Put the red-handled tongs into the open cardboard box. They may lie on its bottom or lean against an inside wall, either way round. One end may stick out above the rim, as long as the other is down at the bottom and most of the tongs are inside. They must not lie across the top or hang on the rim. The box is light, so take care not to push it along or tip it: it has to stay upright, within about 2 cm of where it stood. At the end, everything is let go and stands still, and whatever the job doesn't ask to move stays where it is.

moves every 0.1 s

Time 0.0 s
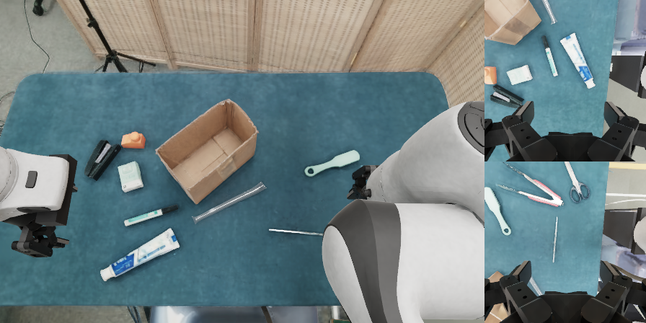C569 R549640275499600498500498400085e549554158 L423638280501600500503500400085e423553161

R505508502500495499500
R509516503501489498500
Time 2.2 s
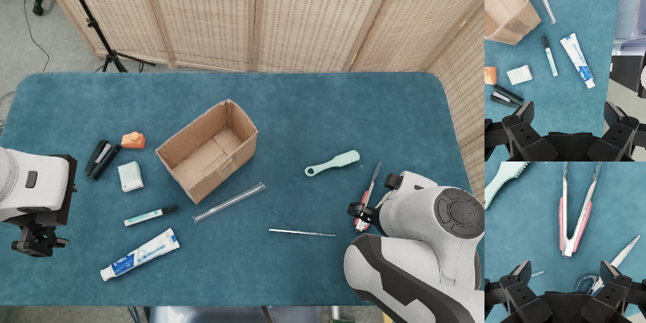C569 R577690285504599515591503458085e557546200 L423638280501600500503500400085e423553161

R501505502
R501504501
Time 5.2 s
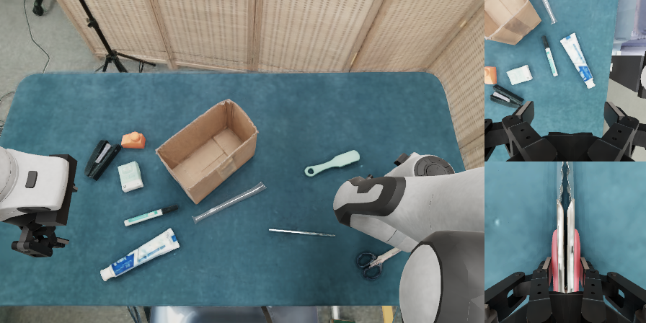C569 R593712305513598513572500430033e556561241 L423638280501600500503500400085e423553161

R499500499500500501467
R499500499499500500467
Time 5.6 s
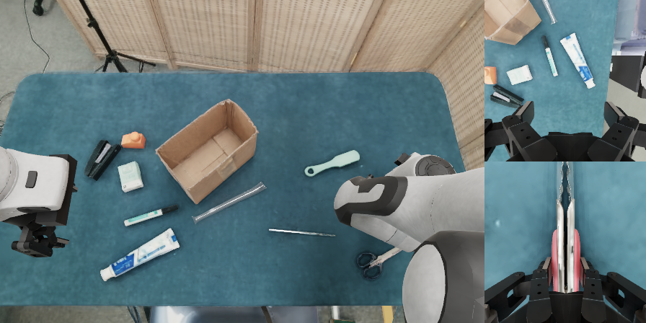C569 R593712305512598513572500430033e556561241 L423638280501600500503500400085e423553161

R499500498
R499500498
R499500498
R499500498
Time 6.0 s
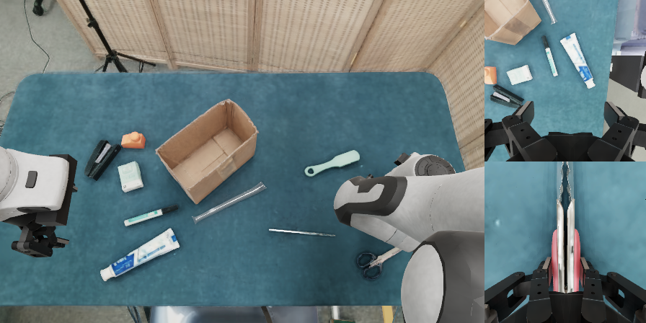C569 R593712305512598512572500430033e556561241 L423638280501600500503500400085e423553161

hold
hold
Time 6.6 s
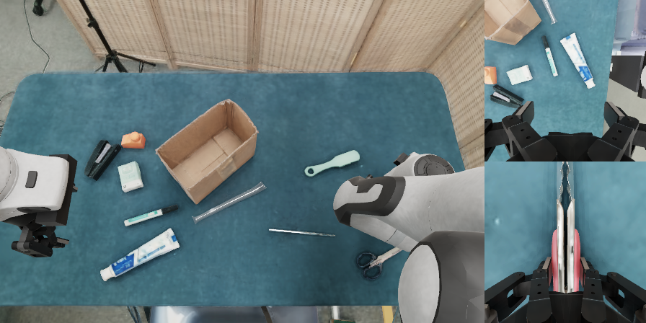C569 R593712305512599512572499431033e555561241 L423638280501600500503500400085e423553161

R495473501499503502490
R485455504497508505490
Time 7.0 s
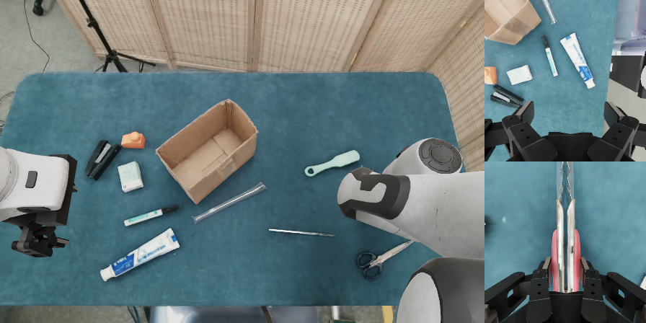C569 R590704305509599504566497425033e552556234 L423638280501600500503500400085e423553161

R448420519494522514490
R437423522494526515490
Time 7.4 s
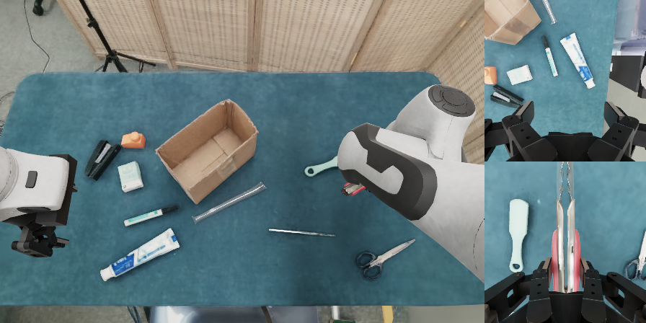C569 R572682310495600495546497411033e551550221 L423638280501600500503500400085e423553161

R422445527496529517490
R419452530497529517490
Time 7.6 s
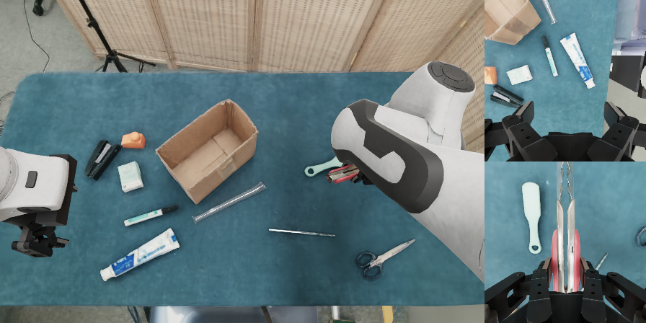C569 R561675314487599493532498405033e550549219 L423638280501600500503500400085e423553161

R417455531498529516490
R416457532500529516490
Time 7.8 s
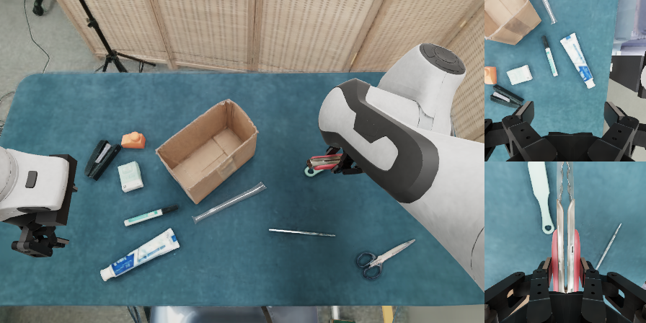C569 R549669318479598494518498402033e549549218 L423638280501600500503500400085e423553161

R415458532501529516490
R415458532502529517490
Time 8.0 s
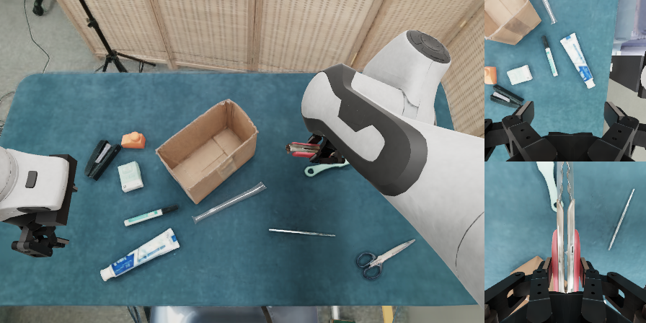C569 R537665322472596498503498400033e548549218 L423638280501600500503500400085e423553161

R415457532502529517490
R416456533504529517490
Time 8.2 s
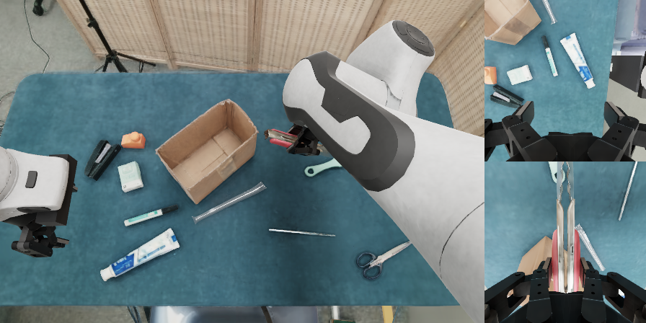C569 R524659326465594501489497401033e546549218 L423638280501600500503500400085e423553161

R417456535506529517490
R417457535508530517490
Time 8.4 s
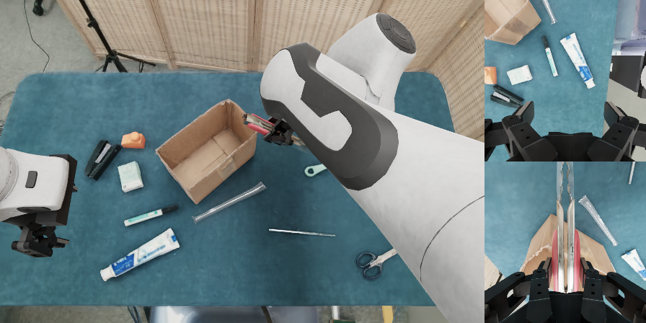C569 R511654331458591509475498403033e544549217 L423638280501600500503500400085e423553161

R418457535509530518490
R418459535511530519490
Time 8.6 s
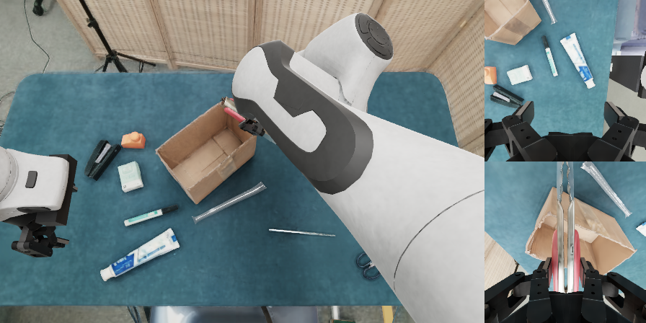C569 R499649336453586518461499408033e542549217 L423638280501600500503500400085e423553161

R419461535512530519490
R429468533511527516490
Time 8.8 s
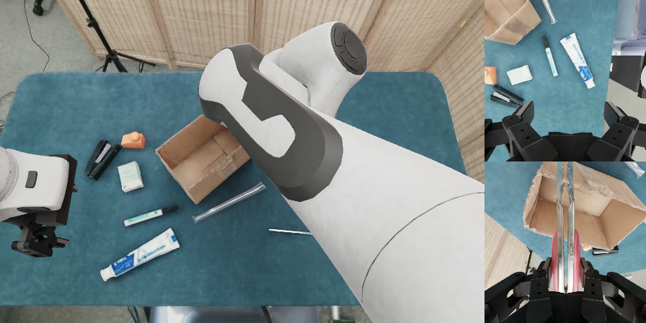C569 R486644340449581530449500414033e540549216 L423638280501600500503500400085e423553161

R439477531510524514490
R457486527508518510490
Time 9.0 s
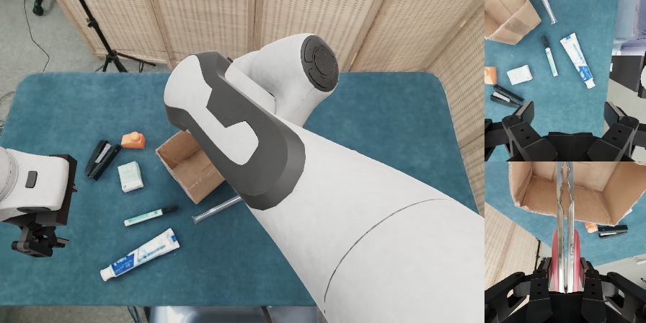C569 R476641342447576538440499420033e538550217 L423638280501600500503500400085e423553161

R471492525507514507490
R487494521505510504490
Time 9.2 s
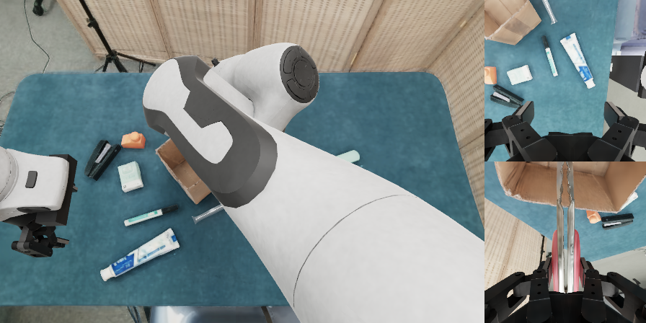C569 R471641344447574542436499423033e535550219 L423638280501600500503500400085e423553161

R496494517504507503490
R500493514503505503490
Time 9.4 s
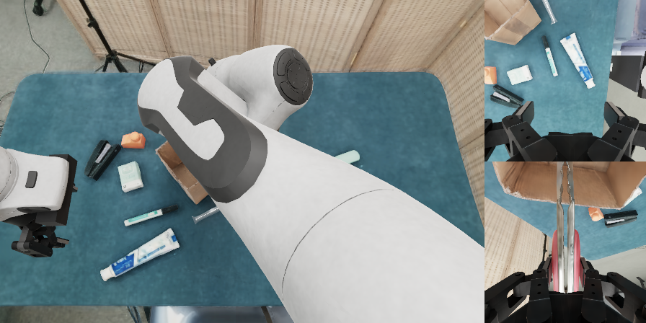C569 R471641345448573544435499424033e534551220 L423638280501600500503500400085e423553161

R501492511503504502490
R501492510504503502490
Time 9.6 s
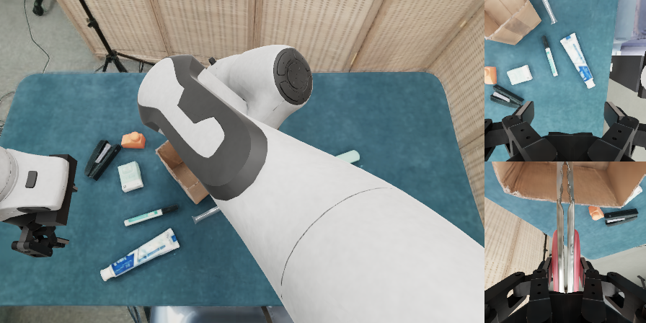C569 R471641346448573544434498425033e534551220 L423638280501600500503500400085e423553161

R501492509504503501490
R501494508503502501490
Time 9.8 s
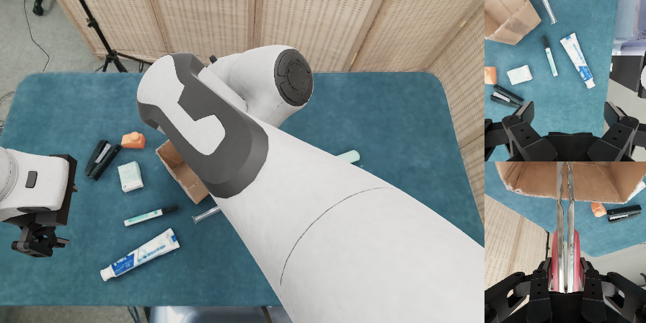C569 R471640347448572546433499426033e534551220 L423638280501600500503500400085e423553161

R500496505
R501499503
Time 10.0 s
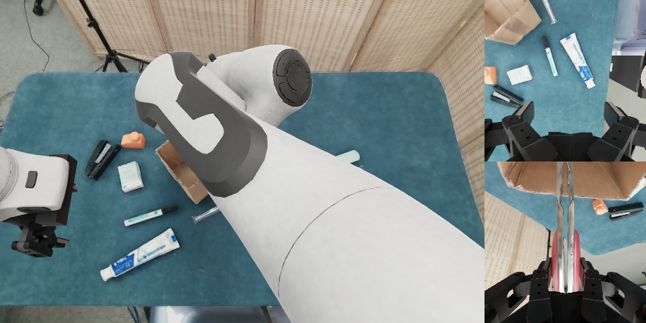C569 R471639347448571547432499426033e534551220 L423638280501600500503500400085e423553161

R502500502
hold
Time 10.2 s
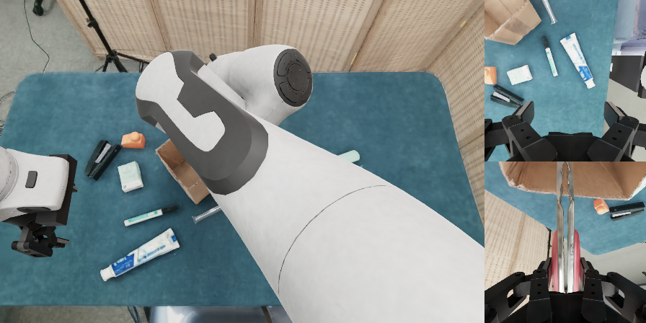C569 R471639348448571548432500426033e534551220 L423638280501600500503500400085e423553161

hold
hold
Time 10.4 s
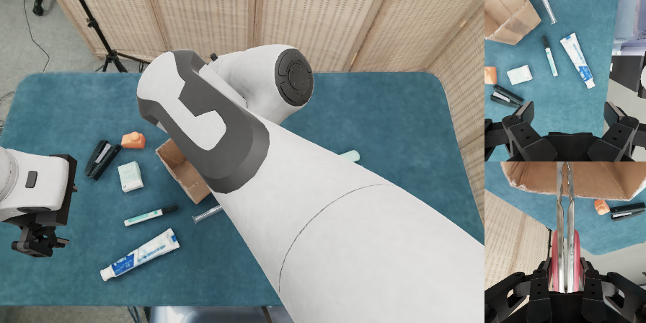C569 R471639348448571548432500426033e534551220 L423638280501600500503500400085e423553161

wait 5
R502513497501500501490
R503526495502500503490
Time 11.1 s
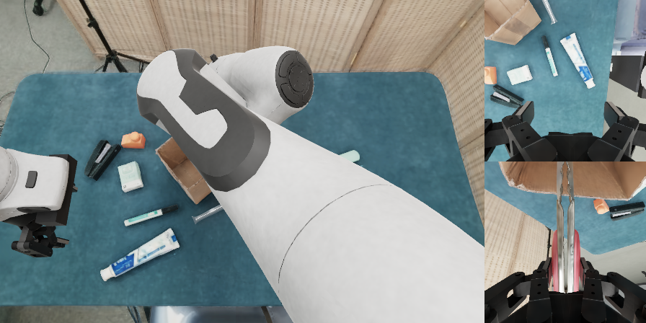C569 R471640348447570548433499426033e534551221 L423638280501600500503500400085e423553161

R507548492504500504490
R510565490505500504490
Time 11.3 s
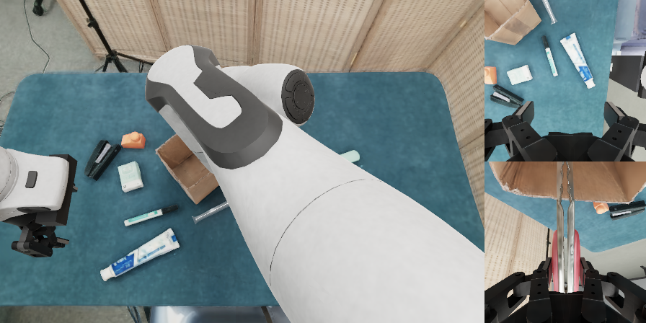C569 R471646347444567550432498426033e533552223 L423638280501600500503500400085e423553161

R512575489505500503490
R512577490504500502490
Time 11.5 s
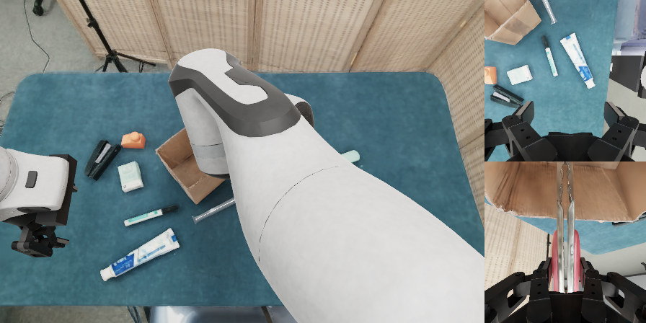C569 R473657345444564552432499427033e531554227 L423638280501600500503500400085e423553161

R510569493503499501490
R506558496503498502490
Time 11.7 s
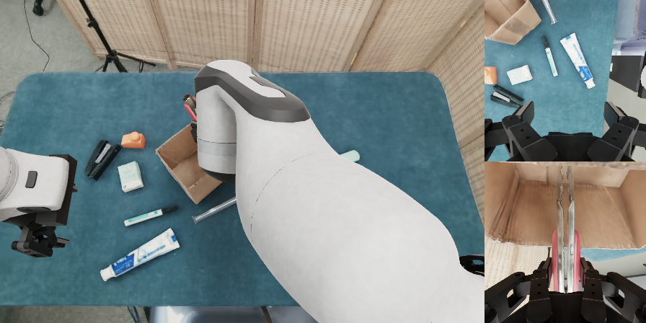C569 R475668343444564552432499427033e530557231 L423638280501600500503500400085e423553161

R503543499503498502490
R502532501503499502490
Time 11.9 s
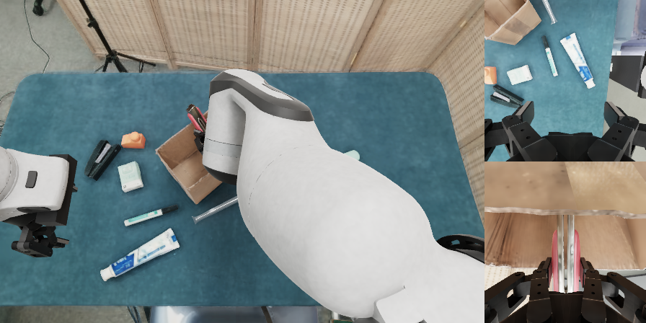C569 R475676342443563552432499427033e529559235 L423638280501600500503500400085e423553161

R501519503
R500510504
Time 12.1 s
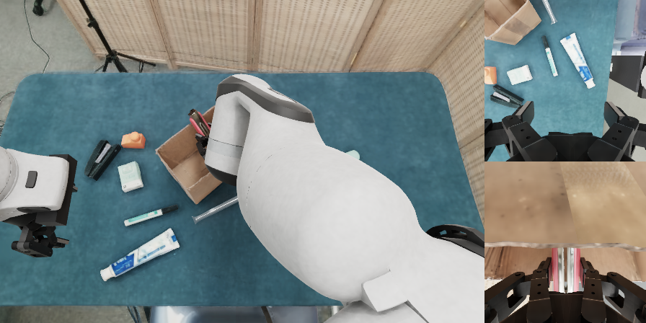C569 R475680342443563553432500427033e528560236 L423638280501600500503500400085e423553161

R500503505
R499499505
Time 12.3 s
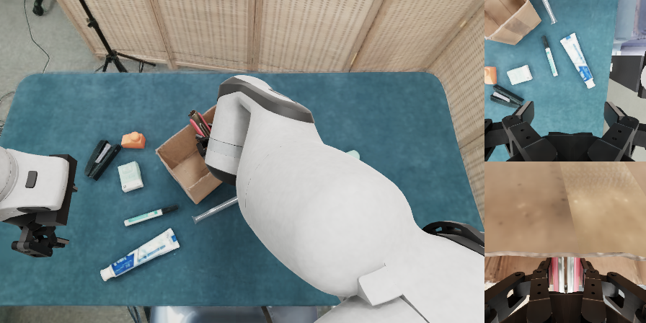C569 R475680342443563553432500427033e528561237 L423638280501600500503500400085e423553161

R500498504501499501540
R500498504501499501540
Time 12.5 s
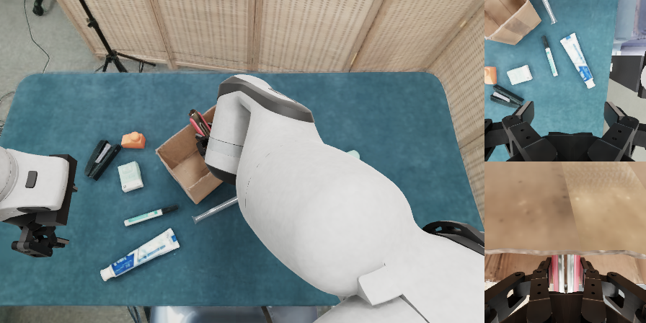C569 R475680342443563553432500427037e528561237 L423638280501600500503500400085e423553161

R500499503501499501540
R500500503501499501535
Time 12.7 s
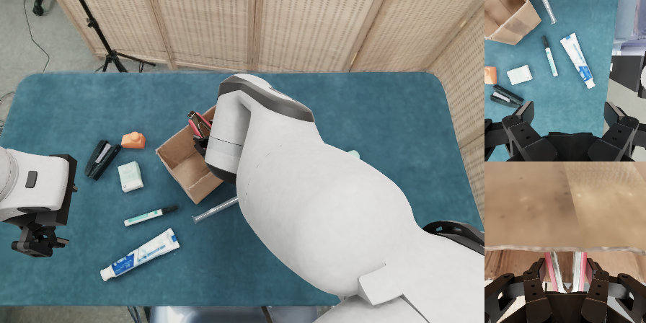C569 R475680343443562553432500427054e528561237 L423638280501600500503500400085e423553161

R500501501500499501526
R500502500500499500518
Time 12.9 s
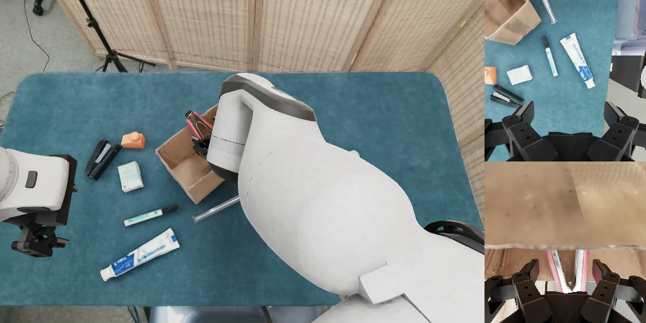C569 R476679343442562554432500427071e528561237 L423638280501600500503500400085e423553161

R499502499500499500509
R499502498
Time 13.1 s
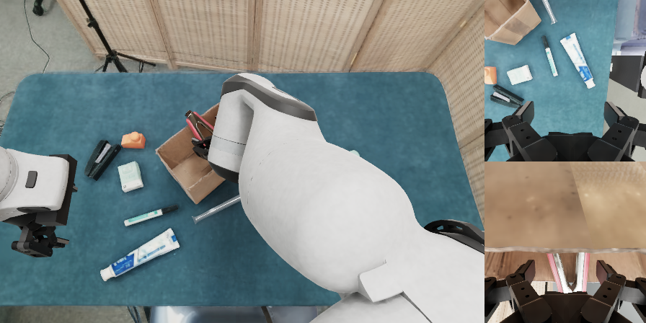C569 R476680343442561554432500427076e528561237 L423638280501600500503500400085e423553161

R498501498
R499501498
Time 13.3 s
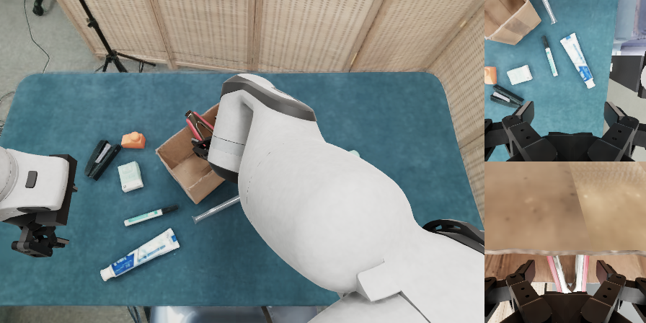C569 R475680343442561553432500426076e528561237 L423638280501600500503500400085e423553161

hold
hold
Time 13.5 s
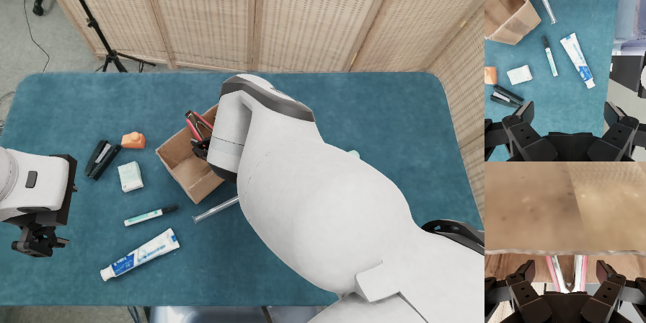C569 R475680343442561553433500426076e528561237 L423638280501600500503500400085e423553161

hold
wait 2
R505487495499500499500
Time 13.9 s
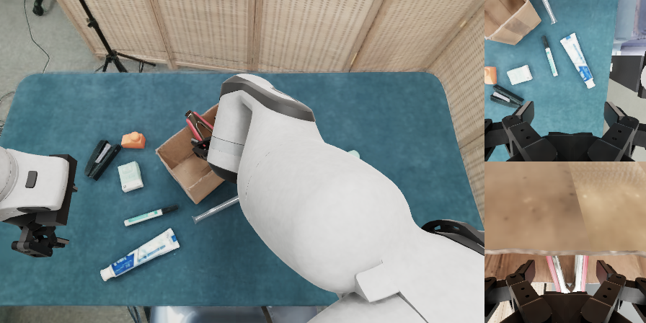C569 R475680343442562553433500426076e528561237 L423638280501600500503500400085e423553161

R509474490
R513454487496501497500
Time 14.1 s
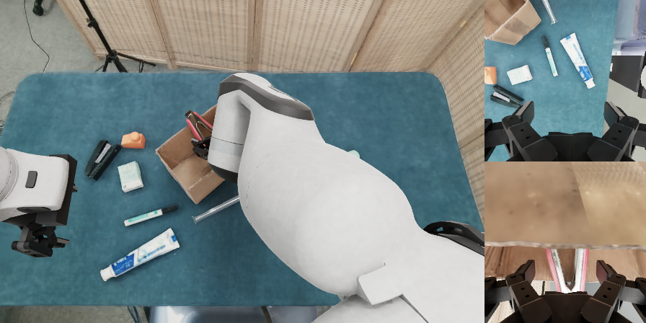C569 R476678343442563552434501425076e528560236 L423638280501600500503500400085e423553161

R517437484494502495500
R516429483493502493500
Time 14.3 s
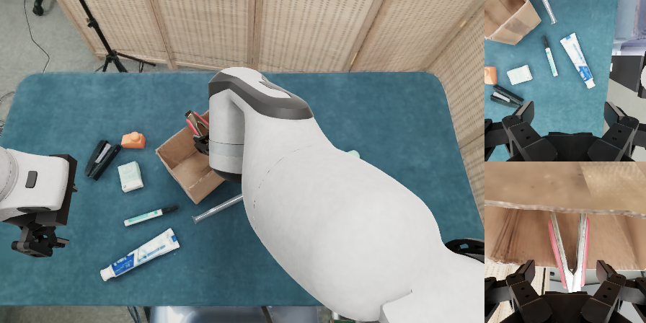C569 R478671343443566549435500424076e530557232 L423638280501600500503500400085e423553161

R512428482493503493500
R509442483494503494500
